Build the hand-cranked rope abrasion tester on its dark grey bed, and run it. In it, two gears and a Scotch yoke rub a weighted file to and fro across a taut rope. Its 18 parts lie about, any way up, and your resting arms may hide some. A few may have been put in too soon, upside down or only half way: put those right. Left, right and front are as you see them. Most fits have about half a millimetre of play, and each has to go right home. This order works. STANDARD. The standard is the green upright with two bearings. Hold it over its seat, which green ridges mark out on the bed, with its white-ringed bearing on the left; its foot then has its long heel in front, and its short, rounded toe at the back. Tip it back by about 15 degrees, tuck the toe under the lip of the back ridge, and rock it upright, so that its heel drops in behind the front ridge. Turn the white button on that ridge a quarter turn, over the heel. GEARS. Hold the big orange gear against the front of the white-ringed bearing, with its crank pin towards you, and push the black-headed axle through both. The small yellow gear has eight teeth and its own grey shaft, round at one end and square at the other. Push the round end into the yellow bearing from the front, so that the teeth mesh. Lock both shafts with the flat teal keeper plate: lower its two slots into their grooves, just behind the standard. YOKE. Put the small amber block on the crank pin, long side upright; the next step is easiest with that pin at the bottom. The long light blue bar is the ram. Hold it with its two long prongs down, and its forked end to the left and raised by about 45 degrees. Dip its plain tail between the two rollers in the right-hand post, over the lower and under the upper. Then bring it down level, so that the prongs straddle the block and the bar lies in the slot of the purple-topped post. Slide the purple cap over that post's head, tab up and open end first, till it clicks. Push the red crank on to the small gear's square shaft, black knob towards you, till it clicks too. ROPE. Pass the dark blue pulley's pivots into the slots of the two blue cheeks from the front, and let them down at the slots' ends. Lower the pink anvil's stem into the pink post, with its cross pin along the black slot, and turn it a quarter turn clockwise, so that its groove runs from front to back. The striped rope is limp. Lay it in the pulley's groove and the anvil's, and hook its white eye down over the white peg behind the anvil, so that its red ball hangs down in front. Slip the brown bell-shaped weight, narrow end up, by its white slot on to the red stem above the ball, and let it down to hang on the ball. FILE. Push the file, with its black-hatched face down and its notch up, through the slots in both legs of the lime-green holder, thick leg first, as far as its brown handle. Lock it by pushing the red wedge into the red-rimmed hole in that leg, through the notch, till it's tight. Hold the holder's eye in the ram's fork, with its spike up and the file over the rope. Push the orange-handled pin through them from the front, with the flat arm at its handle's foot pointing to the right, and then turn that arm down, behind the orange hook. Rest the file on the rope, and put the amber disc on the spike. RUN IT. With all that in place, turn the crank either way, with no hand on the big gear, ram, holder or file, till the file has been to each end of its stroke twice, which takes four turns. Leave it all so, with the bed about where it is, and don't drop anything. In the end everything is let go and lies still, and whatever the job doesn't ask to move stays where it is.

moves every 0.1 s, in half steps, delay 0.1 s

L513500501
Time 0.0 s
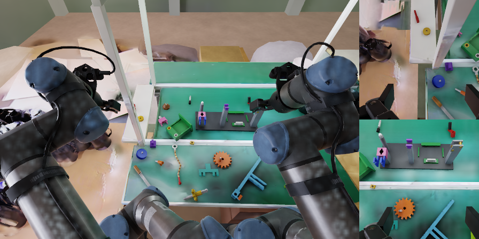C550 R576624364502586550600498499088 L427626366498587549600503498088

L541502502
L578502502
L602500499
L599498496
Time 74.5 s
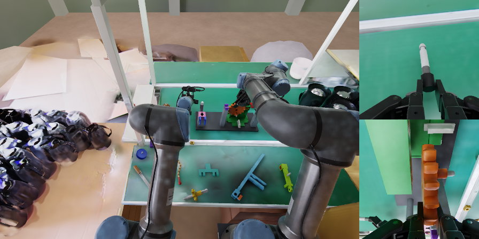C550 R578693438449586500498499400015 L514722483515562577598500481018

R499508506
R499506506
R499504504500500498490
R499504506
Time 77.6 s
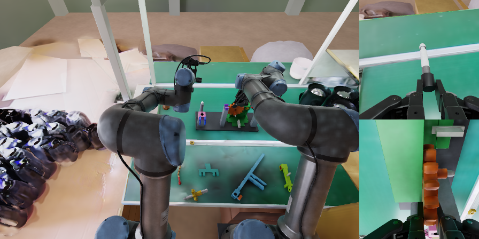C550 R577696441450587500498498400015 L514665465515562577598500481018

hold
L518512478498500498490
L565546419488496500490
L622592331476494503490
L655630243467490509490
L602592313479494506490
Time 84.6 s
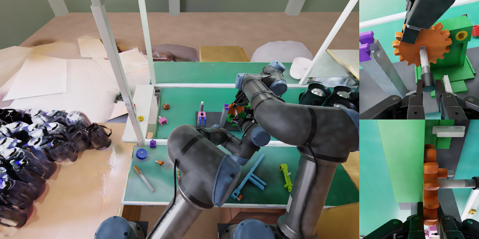C550 R578696441450587500498498400015 L582703421500558582597518487018

L500500508
L501500506
L501500506
L501500506
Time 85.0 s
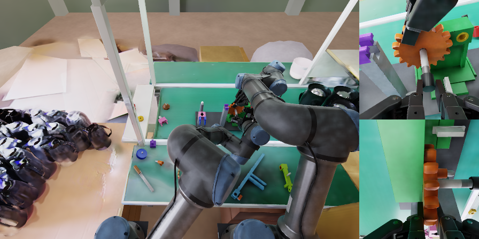C550 R578696441450587500498498400015 L582703422500558582597518487018

L499500506
L499500506
L499500506
L500500508
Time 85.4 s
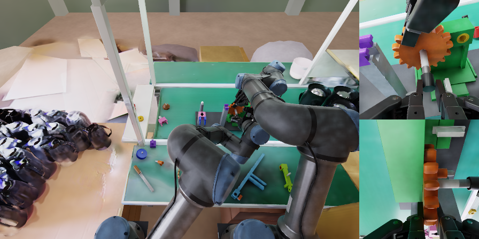C550 R577696441450587500498498400015 L582703423501558582597518487018

L500500508
L500500508
L501500504
hold
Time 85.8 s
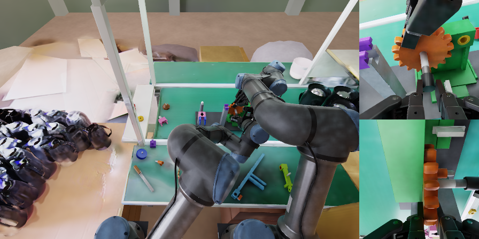C550 R577696441450587500498498400015 L582703424501558582597518487018

hold
hold
R500502500500500500521
R500502500500500500521
R500500500500500500521
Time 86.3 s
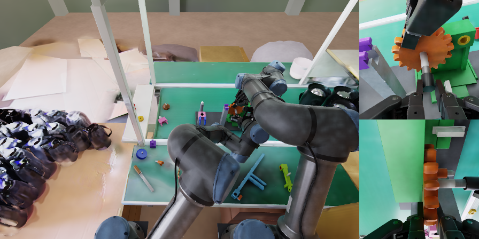C550 R577696441450587500498498400023 L582703424501558582597518487018

R502500500500500500513
R502500500
R500500500
hold
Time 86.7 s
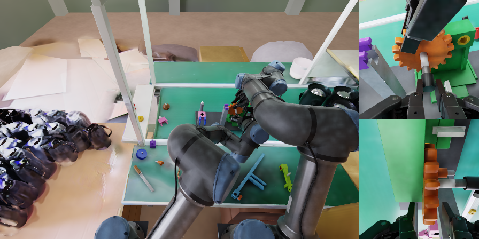C550 R578696441450587500498498400036 L582703424501558582598518487018

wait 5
R510484500
R518468500
R533444501
R539428500
R531446500
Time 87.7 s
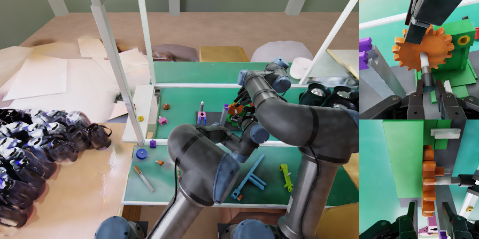C550 R583687441450586499498498400036 L582703424501558582598518487018

R514474499
R502496500
hold
hold
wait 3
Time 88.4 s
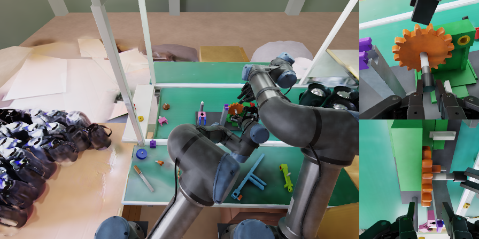C550 R584685441450587500498498400036 L582703424501558582598518487018

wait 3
L498500502
L499500504
L499500506
L501500506
L501500506
L501498504
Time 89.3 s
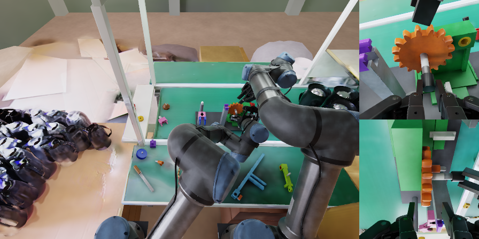C550 R584685441450587500498498400036 L582703425501558582598518487018

L499500504
L499500504
L499500506
L499500506
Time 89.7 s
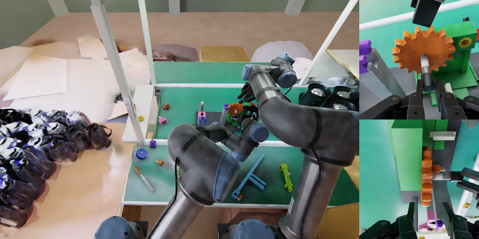C550 R584685441450587500498498400036 L582703426501558582598517487018

L499500506
L501500506
L501500506
L501500506
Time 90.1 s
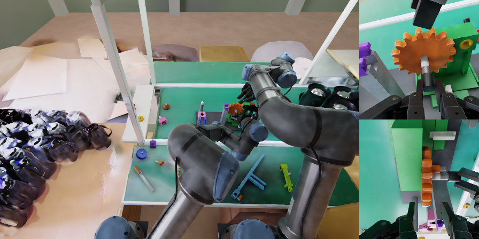C550 R584685441450587500498498400036 L582703427501558582598517487018

L499500504
L499498506
L499500506
L499500506
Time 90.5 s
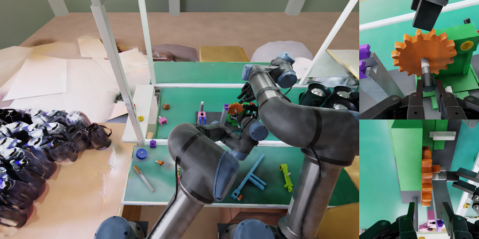C550 R584685441450587500498498400036 L582702428501558582598518487018

L501500506
L501500504
L501500506
L499500504
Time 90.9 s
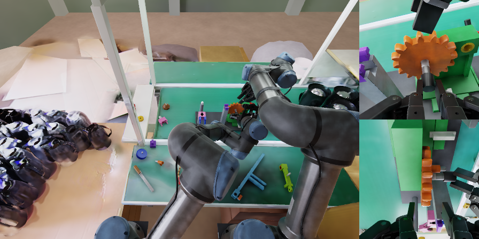C550 R584685441450587500498498400036 L582703428501558582598518487018

L499500506
L499500506
L501500506
L501500506
